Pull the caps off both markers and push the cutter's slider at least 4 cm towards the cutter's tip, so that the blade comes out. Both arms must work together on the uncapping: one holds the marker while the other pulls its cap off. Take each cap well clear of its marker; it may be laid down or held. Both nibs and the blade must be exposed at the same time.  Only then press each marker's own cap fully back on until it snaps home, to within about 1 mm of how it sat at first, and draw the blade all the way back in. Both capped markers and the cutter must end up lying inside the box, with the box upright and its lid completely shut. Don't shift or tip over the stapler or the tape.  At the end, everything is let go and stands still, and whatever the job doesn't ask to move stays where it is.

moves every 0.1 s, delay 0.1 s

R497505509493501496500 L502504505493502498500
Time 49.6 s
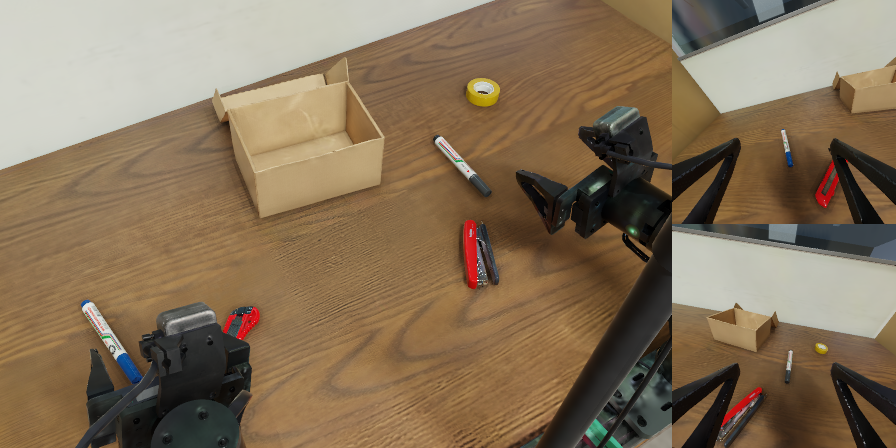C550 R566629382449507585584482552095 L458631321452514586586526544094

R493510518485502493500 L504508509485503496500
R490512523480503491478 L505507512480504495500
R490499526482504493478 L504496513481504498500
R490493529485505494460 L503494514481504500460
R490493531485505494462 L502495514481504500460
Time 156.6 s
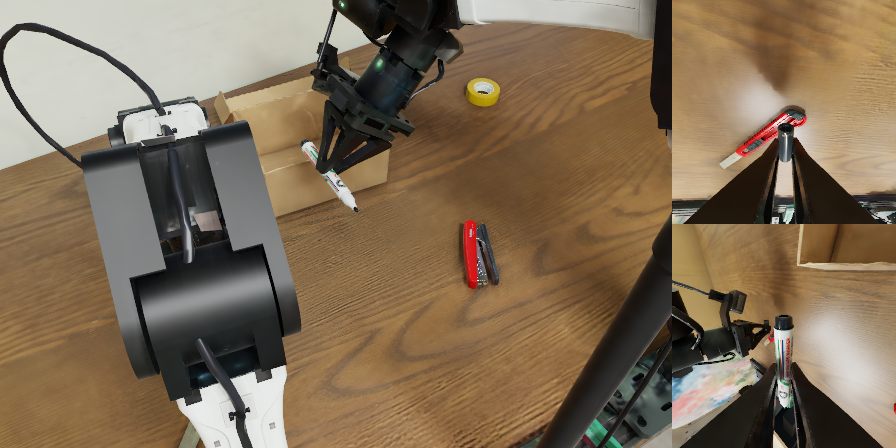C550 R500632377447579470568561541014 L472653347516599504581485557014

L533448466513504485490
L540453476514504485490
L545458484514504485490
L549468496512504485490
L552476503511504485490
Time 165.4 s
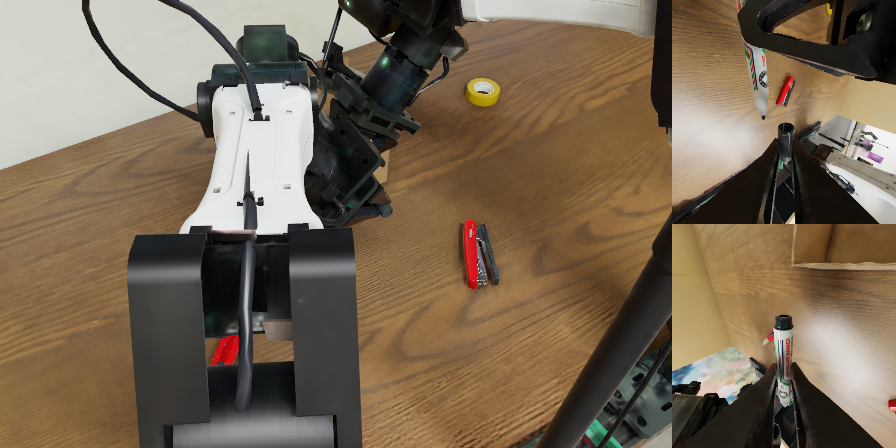C550 R502632378447579469568561540014 L515622356560573533565432534014

R495499496 L498513483495498503490
R496499498 L496516488495498502490
R497499499 L494519493495499502490
R496498500 L492522494495499502490
R496498500 L491521496496499502490
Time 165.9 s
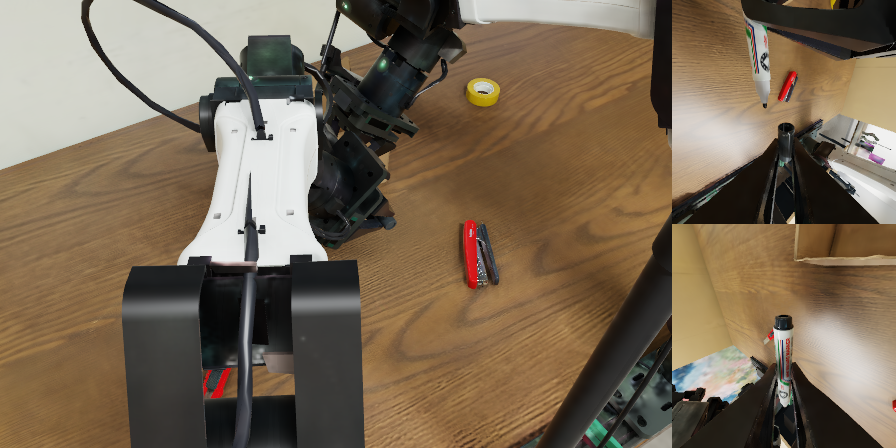C550 R501633377447579468568562540014 L516623353559573533565432534014

R497498500 L491523495495499502490
R498498500 L490523496495499502490
R499498500 L490522496495499502490
L491520496495499502490
L492520496495499502490
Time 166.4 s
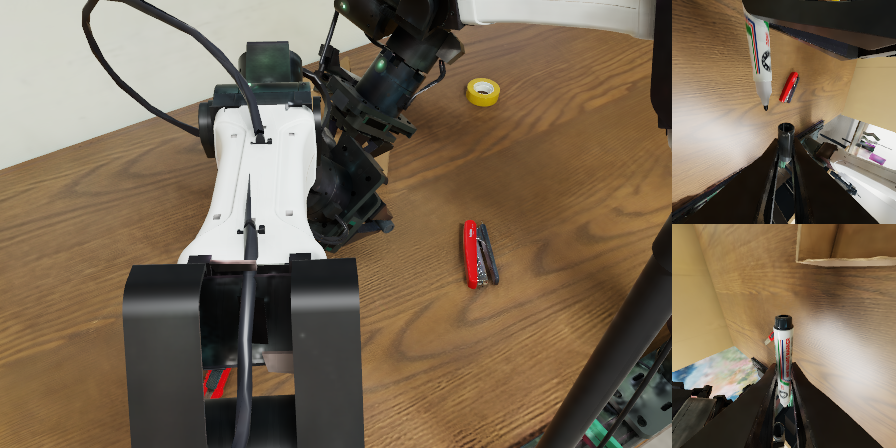C550 R500633377447579468568562539014 L515624353559573533565432534014

L492520496495499502490
L492520496495499502490
L492520495495499502490
L493516497496499502490
L495510499497499501490
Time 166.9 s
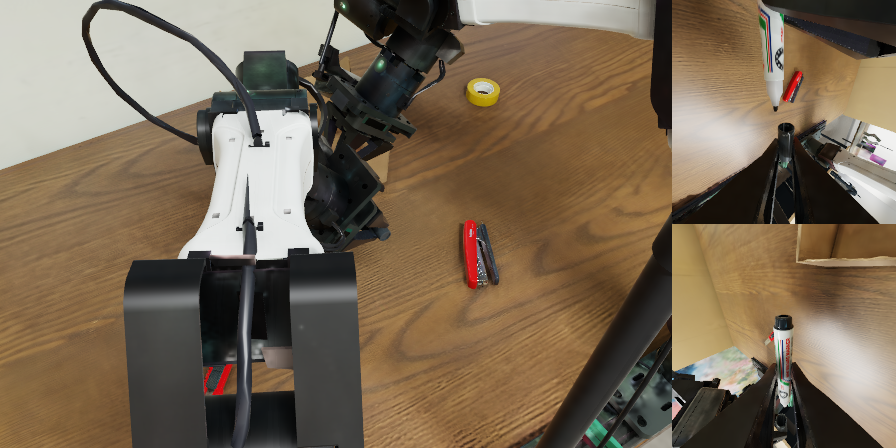C550 R500632377447579468568562539014 L514628352558575531565434536014

L497505500
L499503500
hold
hold
hold
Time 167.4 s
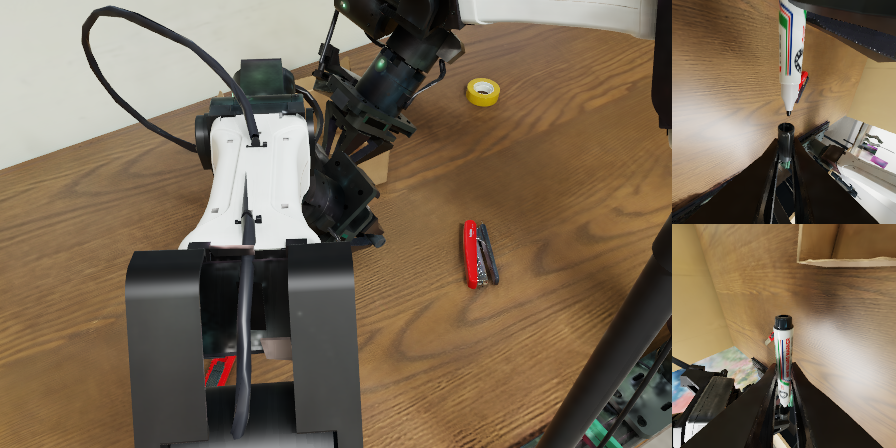C550 R500632377447578469568562539014 L513629353558576531566435538014

hold
L500499500
L501498500
L499498503
L497498506
L495497510
L494494513
L494489517503501500490
L492486521505501500490
L490485524506500501490
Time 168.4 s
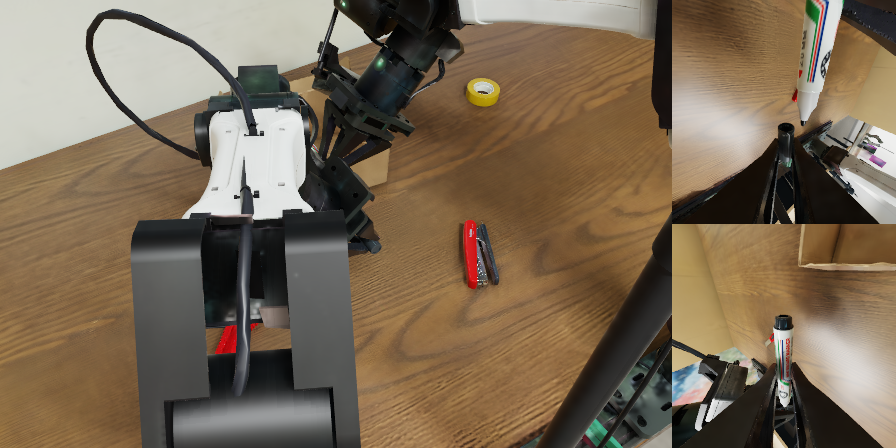C550 R500632378446579470568562540014 L513633354559577525565436540014

R502500498 L488484526507499501490
R501499497 L486484526508498502490
R501499494497498500490 L483484525508497504490
R500498485494497500490 L478484526509495506490
R500498476491495500490 L474484529511494508490
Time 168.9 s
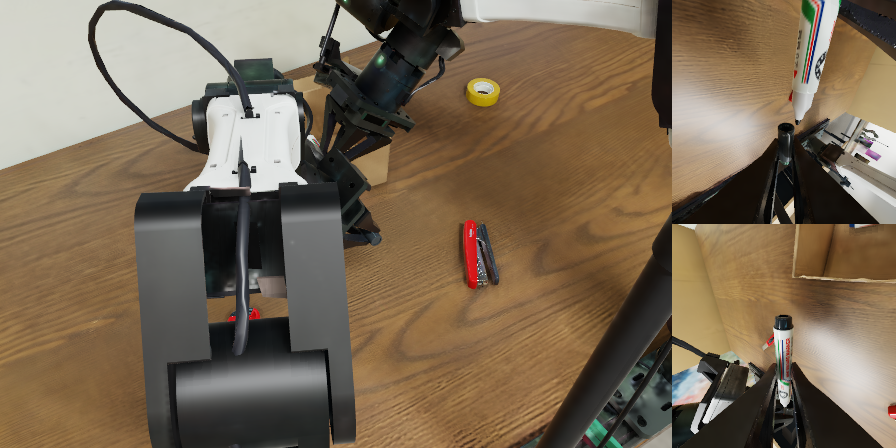C550 R500632380446580474569560541014 L512632356561575524564435540014

R500498467487494500490 L470484532512493510490
R500497461485492500490 L466483534513492512490
R500497457483492500490 L464483536513491513490
R500497453482491500490 L460482538514490514490
R501498449480490500490 L458482539515489515490
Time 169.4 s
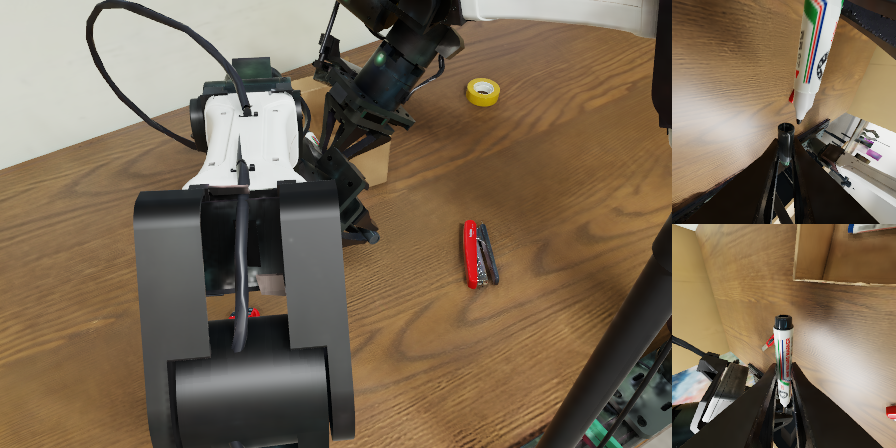C550 R500632381446580475568560542014 L512632356561575524565435539014

R501497446479490500490 L455481540515489516490
R501497445479490500490 L454481541515488516490
R501497442478489500490 L452480543516488517490
R502497439477489500490 L450480544516487518490
R502496437476489500490 L447479545517486519490
R502496437476489500490 L447479545516486518490
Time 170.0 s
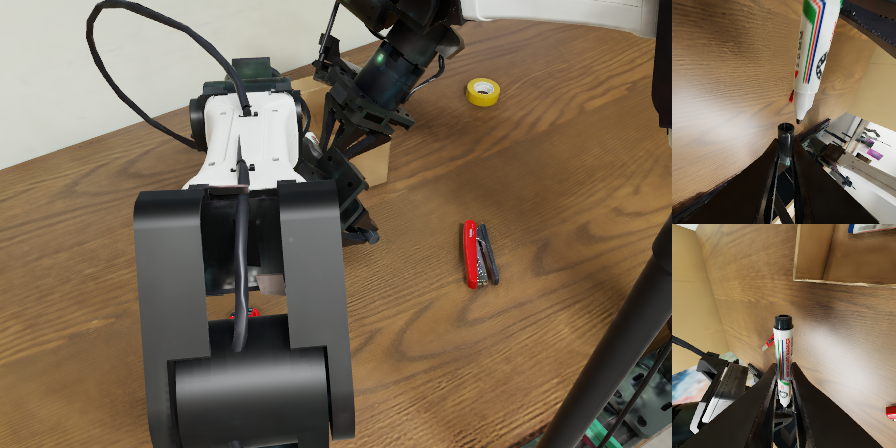C550 R500632381446580475568560542014 L512632356561575524565435539014

R502496436475488499490 L448479545516486518490
R503496436475488499490 L448479545517486518490
R502496436475489499490 L448479545516486518490
R502497436475489499490 L449479545516486518490
R503497436475489499490 L449479545516486518490
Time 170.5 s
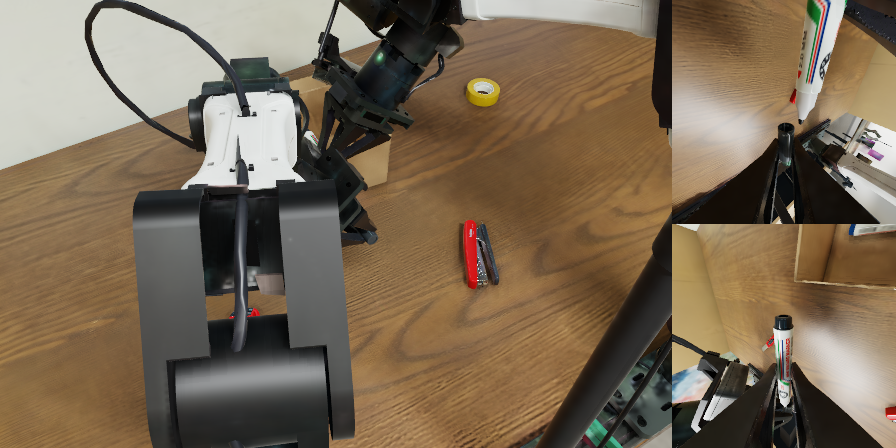C550 R500632381445580475568560542014 L512632356561576524565435539014

R503497436475489499490 L449479545516486518490
R503497436475489499490 L449479545516486518490
R503497436475489499490 L449479545516486518490
R503497436475489499490 L449479545516486518490
R502498449479491499490 L459483535514489515490
R502498462483493499490 L470488525512491511490
R501499466485494500490 L474490522511492510490
R501501477488495499490 L484494511508494507490
R502503489492497499490 L494497501505496503490
R501504494494498499490 L498495499504497502490
R497506503 L508493484
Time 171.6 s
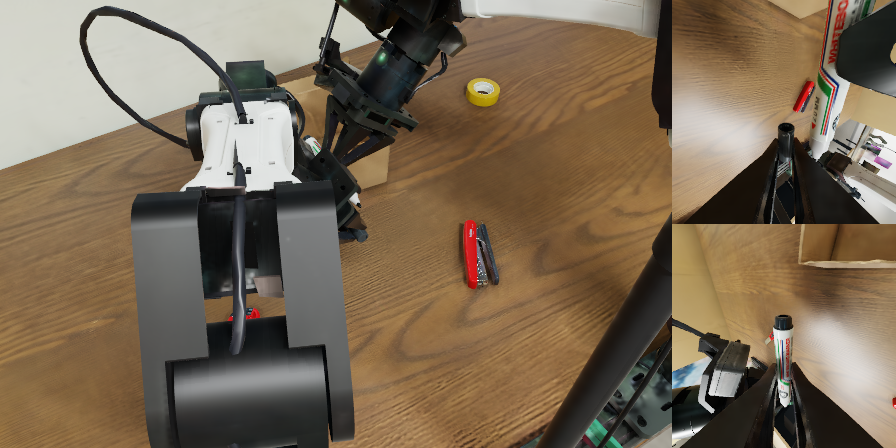C550 R501630377447579468568562540014 L509635358557577529567436538014

R498507501 L512491480
R499508501 L513490479503499499490
R500508500 L514489481503500499490
R500508499 L513490483
R500507500 L509491490
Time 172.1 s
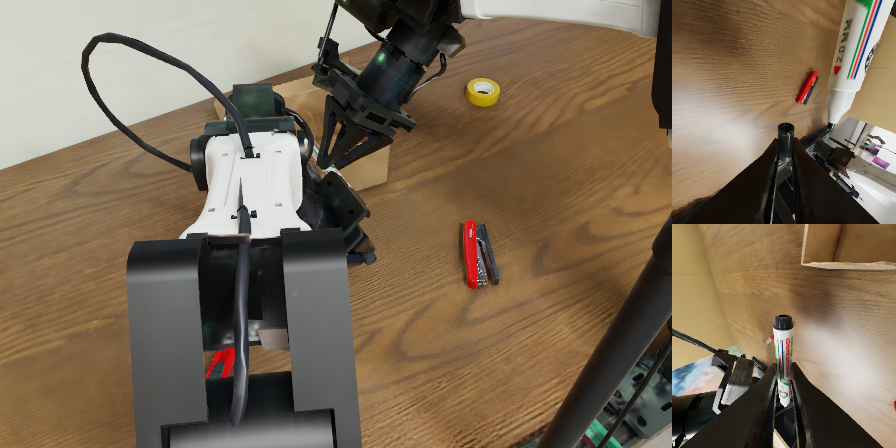C550 R500630377446578469567562540014 L512635350557576529566435539014

R500507500 L507488497
R501506500 L506486501
R501505501 L506483502
R500504501 L506481503
R500503501 L506478506504500500490
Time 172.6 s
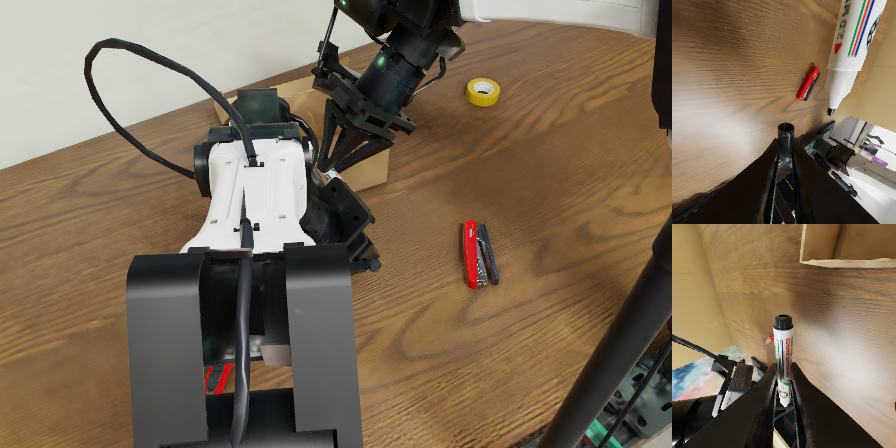C550 R500631377447578469567562540014 L512635349558577528566436540014

R500503501 L506476508504500500490
R500503501 L506478507504500500490
R500503501 L506481506504500500490
R500503501 L505484504503501500490
R500503501 L505484504503501500490
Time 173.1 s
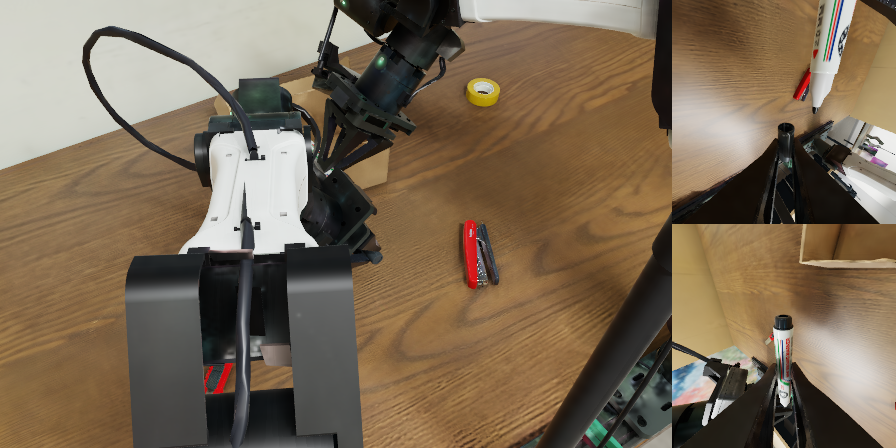C550 R500631377447578469567562540014 L513633350557577529565436540014

R500503501 L505484505504501500490
R500503501 L505485505504501500490
R500502501 L504488503503500500490
R500503501 L502491501
R500502501 L501493500
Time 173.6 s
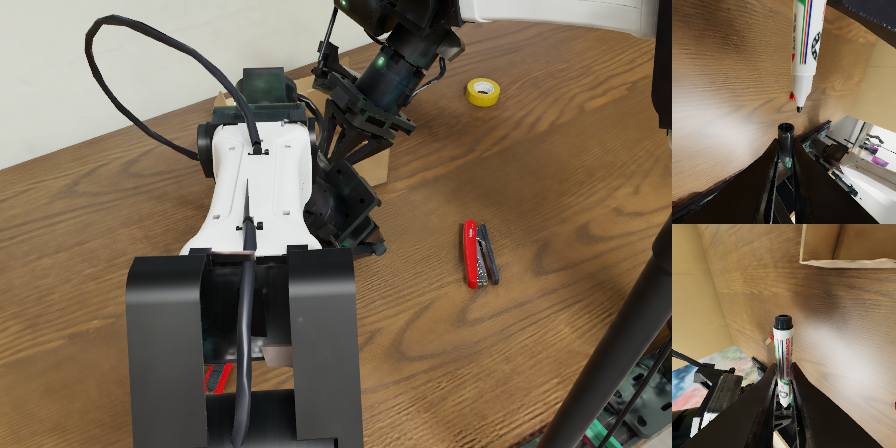C550 R500631377447578469567562540014 L514630351558576530566435538014

R500502501 L501495500
R500502501 L501498500
hold
hold
hold
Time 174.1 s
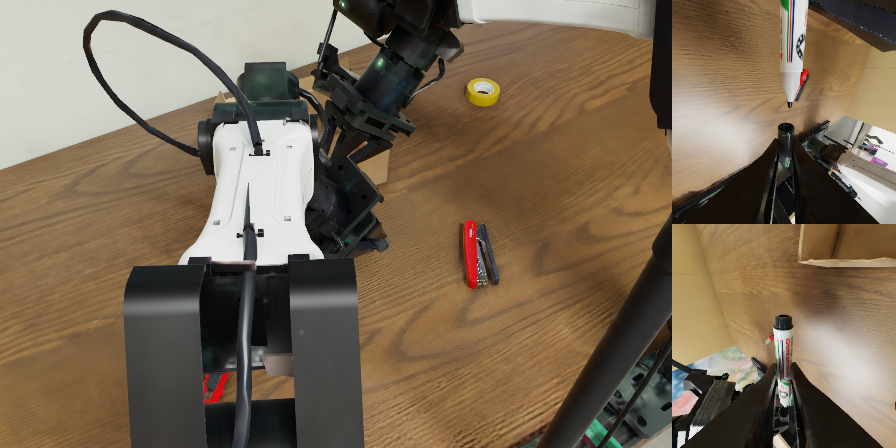C550 R500632377447579469568562540014 L514629351557576531566435538014

hold
L500499502
L500497503
L499497505
L498499506
L496502508
L495505509
L493508511
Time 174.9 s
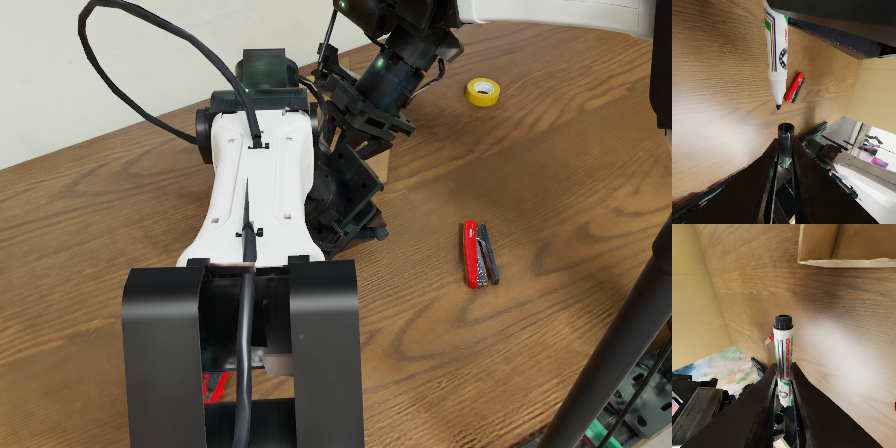C550 R500632377447579469568562540014 L514626353557575533566434536014

L492509512
L490507515
R500498498 L488505518
R500498497 L485505520
R500498496 L483505522
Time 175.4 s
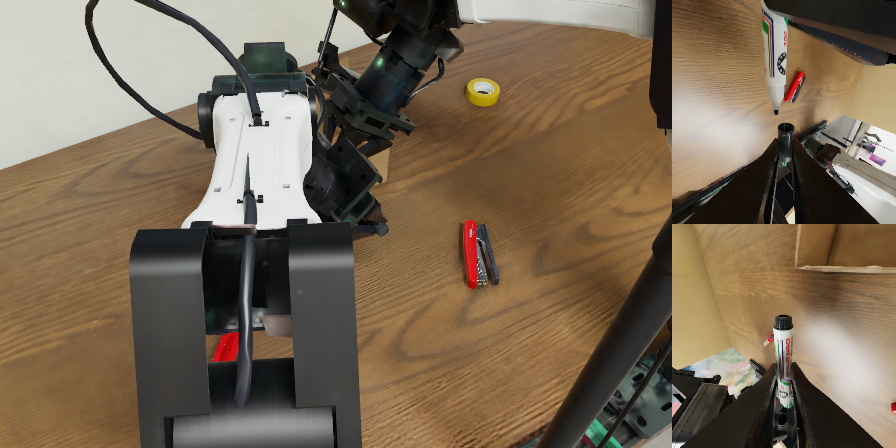C550 R500632379447580471568561541014 L514627355560575528565434538014

R499498495 L481504522503499502490
R499498494 L479504522504498504490
R499497485495497501490 L474503523506496506490
R499497477492496501490 L469503525507495509490
R500497468488494501490 L464503528508493511490
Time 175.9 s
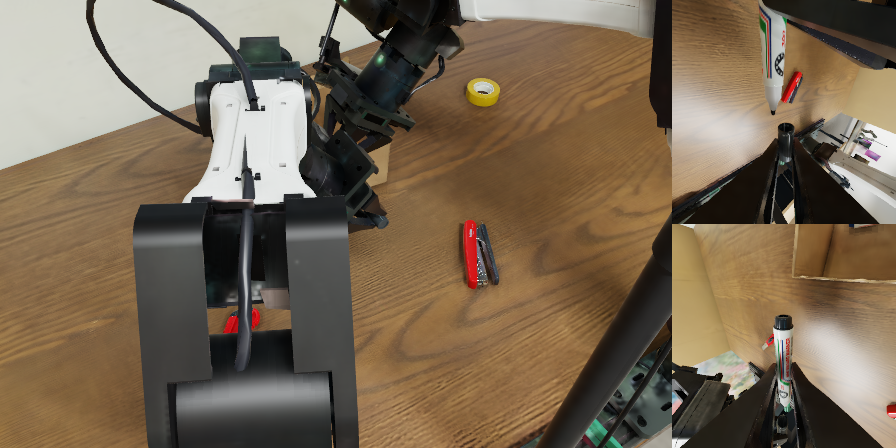C550 R500632380446580473568560541014 L514627357561574527564433538014

R500497461486493500490 L460503530509492512490
R501496457484492500490 L458503531509492513490
R501496453483492500490 L454503533510491514490
R501495450482491500490 L452502536511490516490
R501495447481490500490 L450502537511490517490
R501495446480490500490 L448502538511489517490
R501494443479490500490 L446501539512489518490
R501494440478489500490 L443500540513488519490
R502494437477489500490 L441499542514488520490
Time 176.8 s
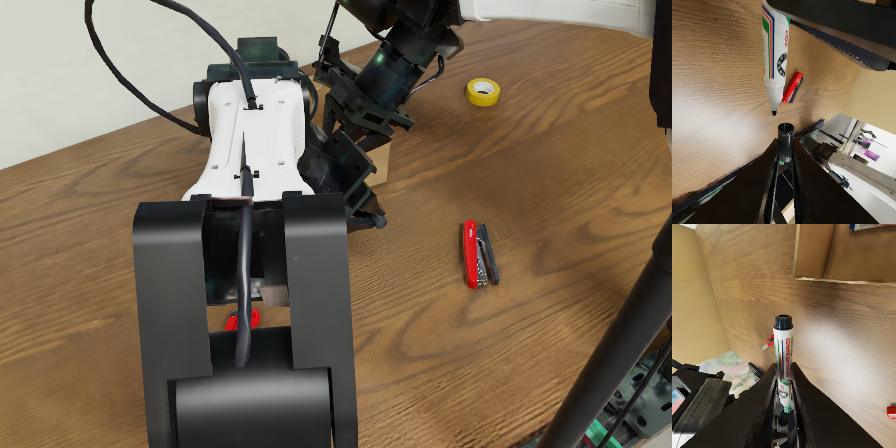C550 R500632380446580473568560541014 L514627357561574527564433539014

R502494437477489500490 L441499542514487520490
R502494437477489500490 L441499542513487520490
R502494437477489500490 L441499542513488520490
R502494437477489500490 L441499542513488520490
R502494437477489500490 L441499542514488520490
R502494437477489500490 L441499542514488520490
R502494437477489500490 L441500542514488520490
R502494437477489500490 L441500542514488520490
R502494437477489500490 L441500541514488520490
R501495450481491500490 L453500532511490516490
R501496463485493500490 L466500523509492513490
R501497467487494500490 L470500520509493512490
R500498479491495500490 L481500512506495508490
R500499489494497501490 L491501504504497506490
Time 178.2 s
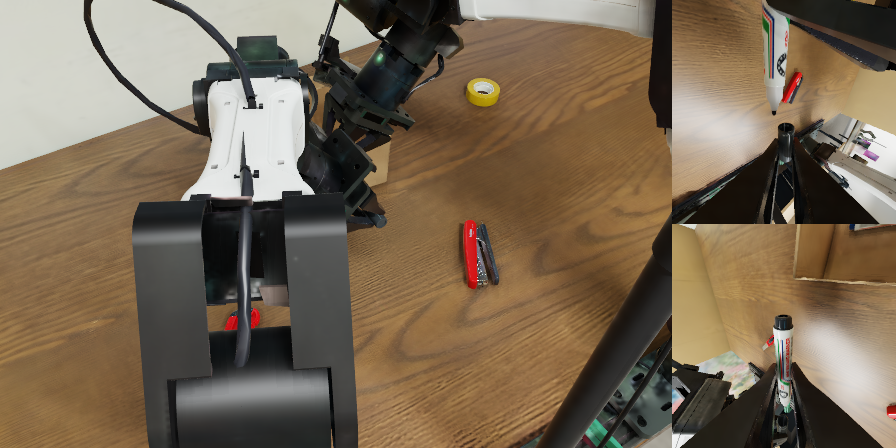C550 R500632380446580473569560541014 L514626357561574527564433539014

R500500496496498501490 L497504500503499504490
R500498493496498501490 L499506492502499504490
R499496493498499502490 L501511483498498503490
R499496496 L504511479497499501490
R499496495 L505511481497499500490
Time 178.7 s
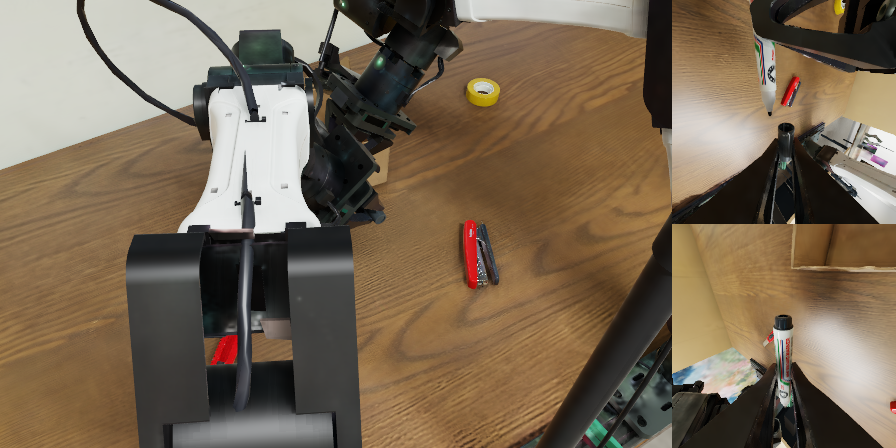C550 R501633379448579469569561539014 L514624355558575532566434536014

R499496495 L504511484
R499496495 L504510486497499500490
R499496495 L503510488
R500496495 L500512493
R500495496 L497515496
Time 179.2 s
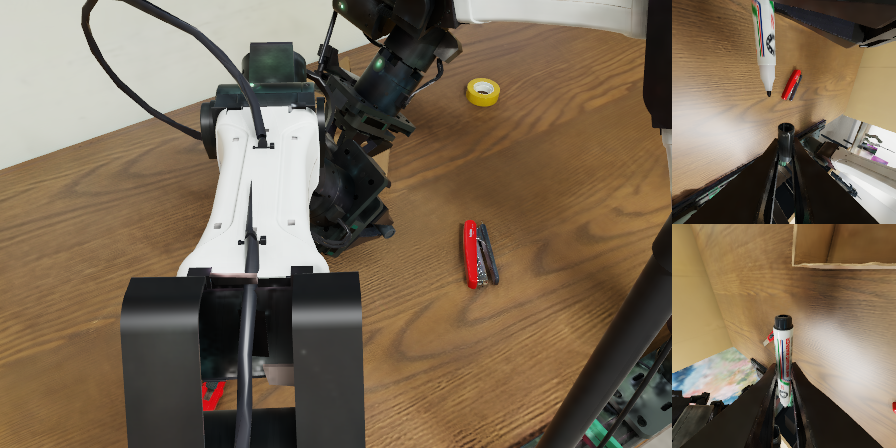C550 R500633378448579468569561539014 L515624351558575533566434536014

R500494496 L495517499
R499493497 L496516498497500500490
R499493497 L497516497497500500490
R500493497 L497516497496500500490
R501493498 L497516496496500500490
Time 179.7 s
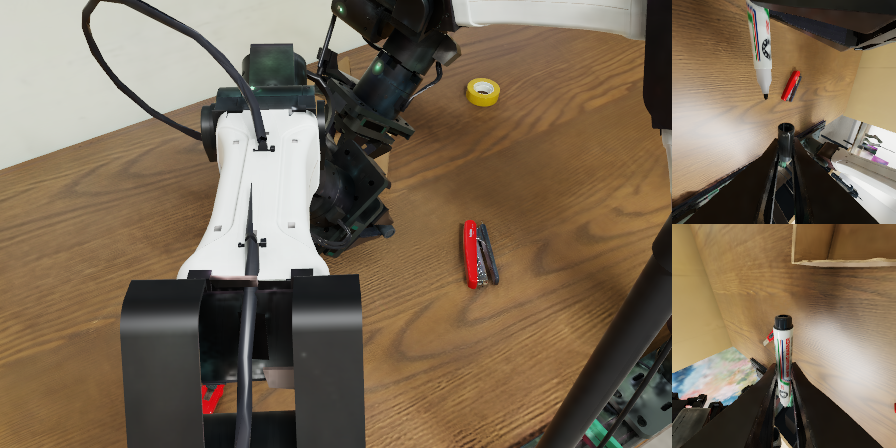C550 R500634377448579468569561539014 L515624352558575533566434535014

R500493499 L497515496496500500490
R500495500 L497515496496500500490
L497513498497500500490
L497509499
L498506500
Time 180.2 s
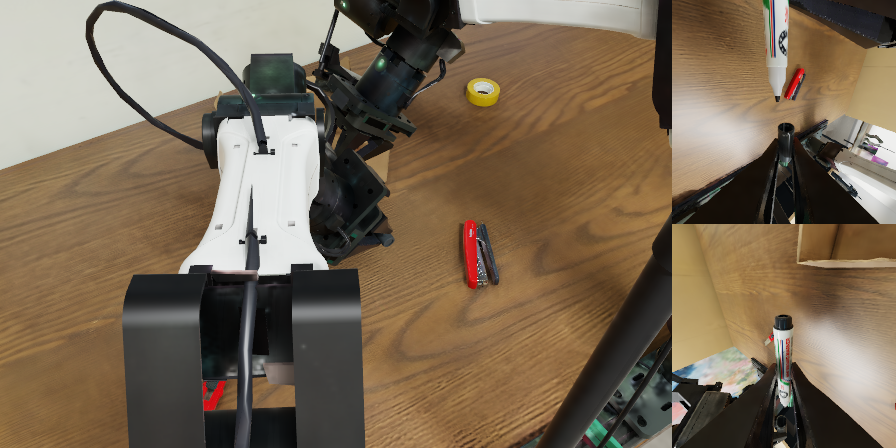C550 R500632377447579469568562540014 L515627351557576531566435537014

L499502500
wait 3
L499502502
L497504504
L496503506
L497501506
